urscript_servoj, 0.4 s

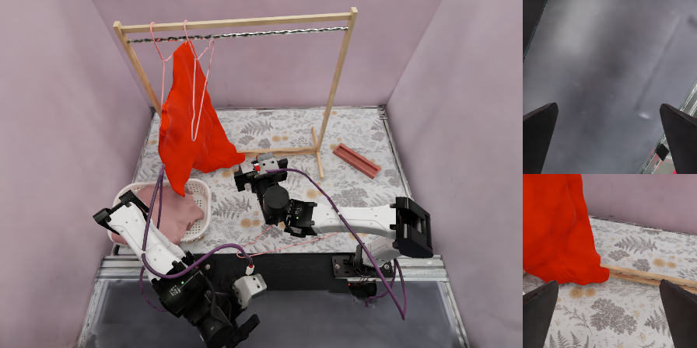R joints 77 85 59 29 60 -3, 236 53 307, 96 29 3, 29 -96 2, 93. L joints -136 66 62 -61 -24 -74, -159 98 180, 2 -56 -83, -83 -47 30, 93. Camera -190 25 961, 51 2 -86, 0 -100 -2
servoj([1.3361, 1.4824, 1.0252, 0.5073, 1.0439, -0.0540]) # right
rq_move(2) # right
servoj([-2.3705, 1.1555, 1.0842, -1.0573, -0.4163, -1.2971]) # left
rq_move(0) # left

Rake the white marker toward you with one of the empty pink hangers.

servoj([1.4037, 1.7877, 1.2568, 1.0578, 1.1459, -0.4808]) # right
servoj([-2.4140, 1.1812, 1.1237, -1.0443, -0.4166, -1.3036]) # left
